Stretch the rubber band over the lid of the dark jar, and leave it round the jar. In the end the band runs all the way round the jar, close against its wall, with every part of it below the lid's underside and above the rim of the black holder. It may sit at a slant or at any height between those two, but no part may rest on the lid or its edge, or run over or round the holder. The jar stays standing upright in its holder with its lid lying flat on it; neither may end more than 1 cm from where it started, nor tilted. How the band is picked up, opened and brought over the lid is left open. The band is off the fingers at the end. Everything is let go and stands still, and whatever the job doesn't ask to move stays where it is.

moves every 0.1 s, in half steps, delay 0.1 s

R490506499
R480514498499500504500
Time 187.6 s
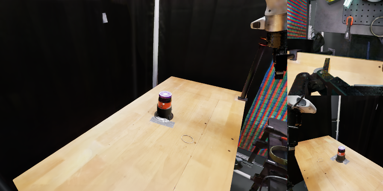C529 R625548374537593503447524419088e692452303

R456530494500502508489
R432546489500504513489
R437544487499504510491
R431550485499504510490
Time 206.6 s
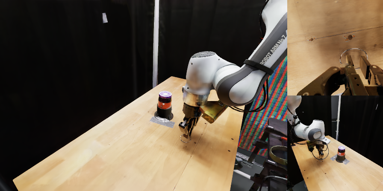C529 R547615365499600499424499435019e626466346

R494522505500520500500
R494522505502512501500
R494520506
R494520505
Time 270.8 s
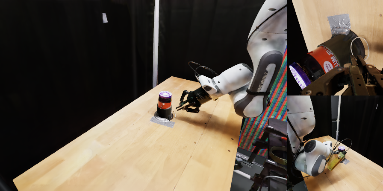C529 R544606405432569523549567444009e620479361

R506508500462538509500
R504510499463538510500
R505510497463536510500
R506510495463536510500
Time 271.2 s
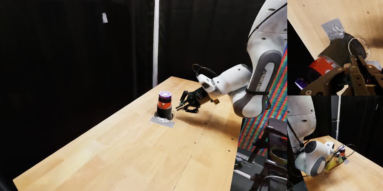C529 R544607405432569523533557425009e622480364

R508510496462536509500
R507510498462536509500
R507510498462536509500
R506508500463536510500
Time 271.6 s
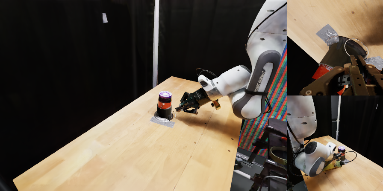C529 R544608405432569523515544411009e624480367

R504510499463536510500
R505510497463536510500
R505510497461536511500
R505510497461536511500e525504529
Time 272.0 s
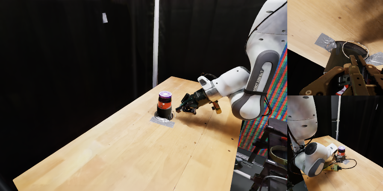C529 R544609405432569523496528404009e625481369

R506510500463536510500
R506508500466534508500
R505508497468530507500
R504506495475522505500
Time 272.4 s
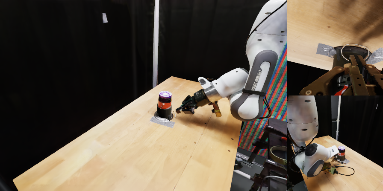C529 R544611405431569523478510403009e627482373

R504504495480516504500
R505502497487510502500
R505502497492506500500
R505502497494502498500
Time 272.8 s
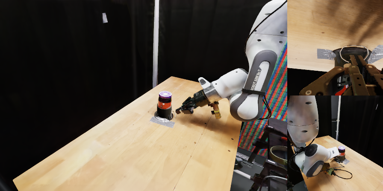C529 R544611405431569523470501405009e628483374

R503500497
R503500497
R503498499
R503498499
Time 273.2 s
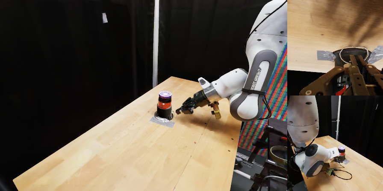C529 R544612405432570522469500405009e629483375

R503496499
R501496498
R501496498
R501494498
R501494498
R503496499
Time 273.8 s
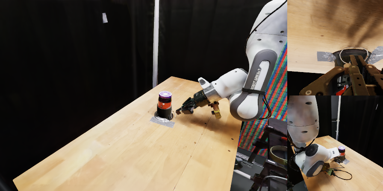C529 R544612405432570522469499405009e629483375

R503496499
hold
hold
R504500499
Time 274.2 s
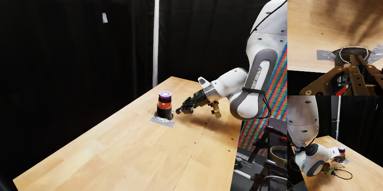C529 R544611405432570522469499405009e629483375

R504500499
R504502499
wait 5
R497504501
R493508502
R493508502
R489514503
R484518503
R484518505
R479522506
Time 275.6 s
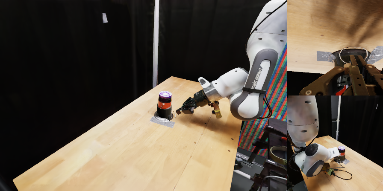C529 R545612405432570521469499405009e630483375

R474524509
R474524509
R472526508
R472526508
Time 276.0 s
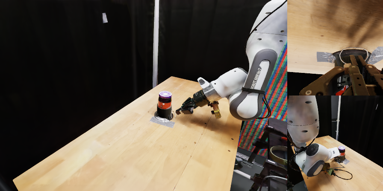C529 R544612405433571521469499405009e629483375

R472528508
R472528508
R474526509
R474526509
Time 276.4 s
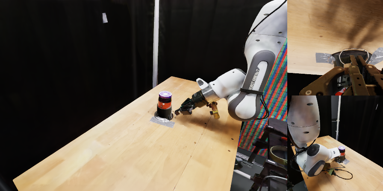C529 R543613405432571521470499405009e629484375

R476526509
R476524509
R476524509
R478524510
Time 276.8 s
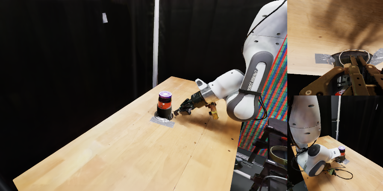C529 R542614405432571521470499405009e628485376

R479524508
R479526508
R479526508
R479524508
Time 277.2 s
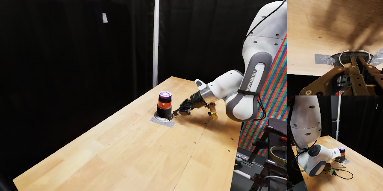C529 R541615405432571521470499405009e628486376

R479524508
R481522509
R482520509
R483520507
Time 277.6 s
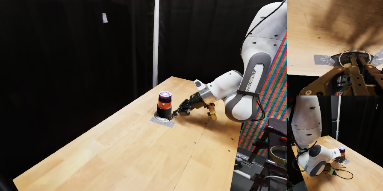C529 R541615406432571521470499405009e627487376

R483520507
R486518506
R488514505
R494508505
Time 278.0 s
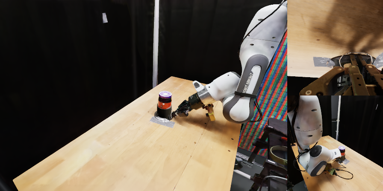C529 R539617406432570521469499405009e626488376

R497508503
R500500500
hold
R503498499
hold
R505496497
R505494497
R508494496
R508492496
R510490495
R510490495
R510490495
R510490495502500501508
R510490495502500501508
R510490495502500501512
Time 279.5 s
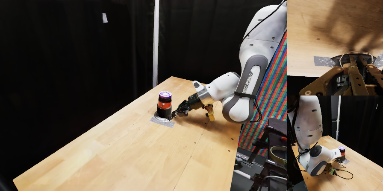C529 R539617406432570522469499405014e626488376

R508490494502500501505
R508492494502500501510
R508492496502500501506
R505494497502500501511
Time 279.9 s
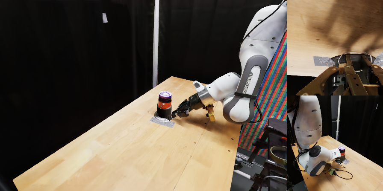C529 R539617406432570522468499405027e625488376

R502494501503500499506
R502496501501500498509
R500496500
R500496500500500500508
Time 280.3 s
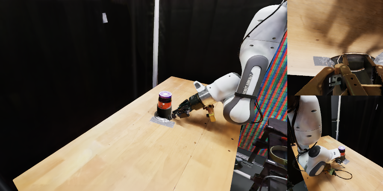C529 R539617406432570522468500405036e625488376

R499496502
R499496502
R499496502
R502494501
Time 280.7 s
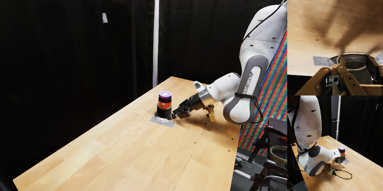C529 R539617406432570522468500405041e625488376

R504492501
R507490498
R511486497
R516480495
R521474492
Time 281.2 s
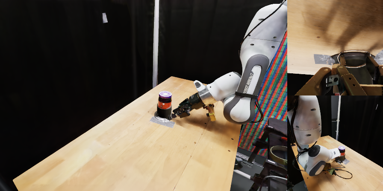C529 R540615406432569523468500405041e626487375

R524468491
R528464490
R530462491
R531462489
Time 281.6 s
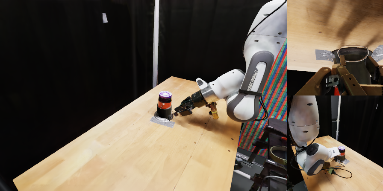C529 R542612405432570523469501405041e627484374

R524472491
R516480490
R509488490
R505494491
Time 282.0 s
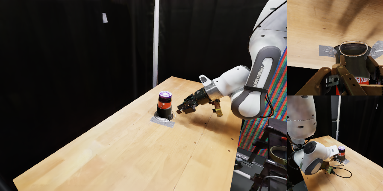C529 R545608405433570524468502405041e629480372

R502496492
R500496494
R499496496
R499496496
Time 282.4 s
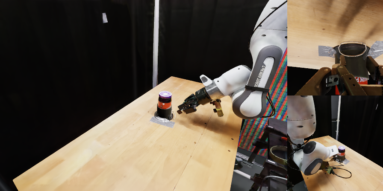C529 R545608404432570523468501405041e630479372

R499498497
R499498497
hold
hold
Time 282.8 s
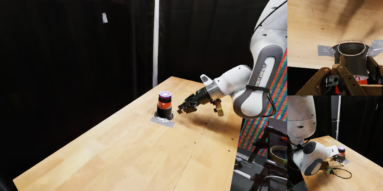C529 R545608404432570523468500405041e631479373

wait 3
R500504500
R500506500499500497500
R499510502499500496487
R499514502498500493487
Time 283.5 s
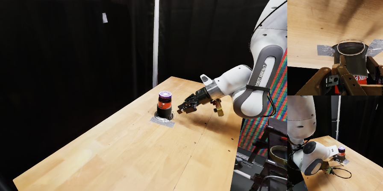C529 R545608404432570522468500405040e631479373

R497518503498500493479
R494520506498500493489
R489518509500500494485
R486518510500500494495
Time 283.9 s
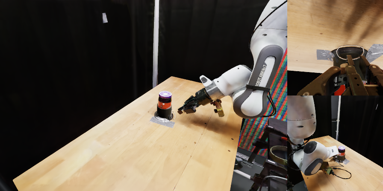C529 R546610403434572521469499405017e631479373

R481518513499500496495
R477520512
R476520511
R474522509
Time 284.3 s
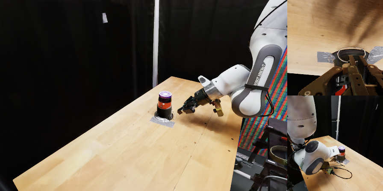C529 R546611404435573521469500405012e631479373

R474526509
R474528509
R474528509
R474528509
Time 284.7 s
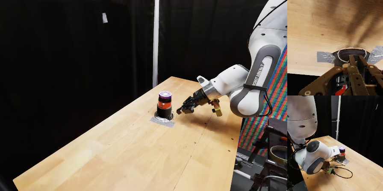C529 R545611404436574521469500405012e630480373

R474528509
R474528509
R476528509
R476528509
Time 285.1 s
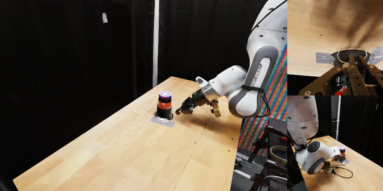C529 R544612404435574520469499405012e630481373

R478526510
R480524510
R482524509
R482522509
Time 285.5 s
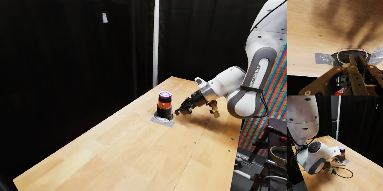C529 R543613405435573520470499405012e629482374

R482522509
R481522509
R482520509502502501509
R485518508502500501509
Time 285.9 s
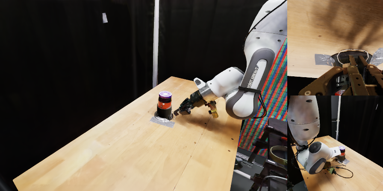C529 R541615405435574520469499405014e628483374

R491512510502500501513
R493510510503500499505
R493508508503500499509
R495506509
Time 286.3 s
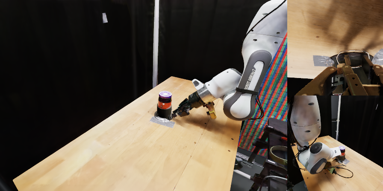C529 R540615405435573520469499405027e627485375

R496506507503500499510
R496508507503500499506
R498508506503500499510
R498508506503500499506
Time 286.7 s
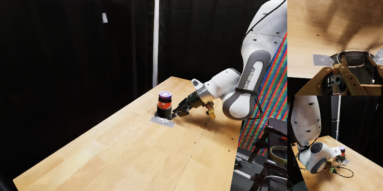C529 R539615406435573520469499405037e627485374

R498510506503500499510
R498510506503500499506
R498508506
R501506504
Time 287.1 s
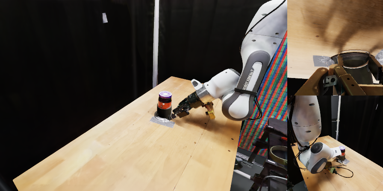C529 R539616406435574521468499405048e626485374

R501502504
hold
hold
hold
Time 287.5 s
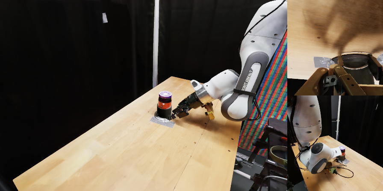C529 R539617406436574521469500405048e626486374

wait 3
R503496499
R507496498
R509494497499500502492
R512492495500500500492
R514492496499500502482
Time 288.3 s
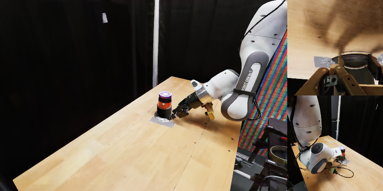C529 R539617406436574521469500405040e626486374

R514490494500500500488
R514490494499500502481
R514490496499500502490
R512492495499500502489
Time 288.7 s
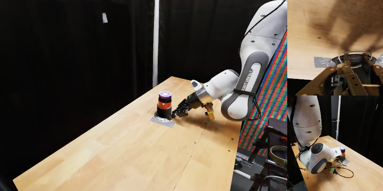C529 R539617406436574521469500405023e626486374

R509494497
R506496495
R505498497
R503498497
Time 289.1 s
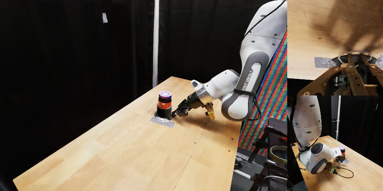C529 R539617407436574521469500405017e626486375

R503498499
R501498498
R500498500
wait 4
R501496498
R503496499
R505492497
R508490496
R513486493
R517480493
R519476491
R522474490
R521474488
R519474485
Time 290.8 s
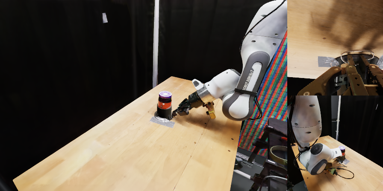C529 R541616408435573522468500405017e627485375

R516478484
R512480483
R512482483
R509484484
